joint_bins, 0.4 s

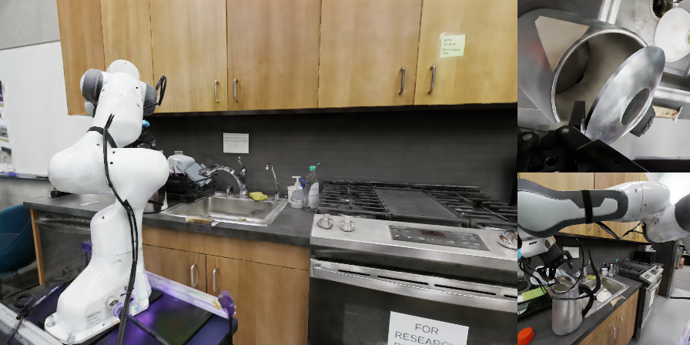R joints 41 34 21 -66 -37 83 -146, 476 467 401, 22 -43 -88, 39 -79 48, 89. Camera -374 -591 501, 88 45 -14, 46 -89 0

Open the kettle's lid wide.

110 107 137 109 130 128 120 254
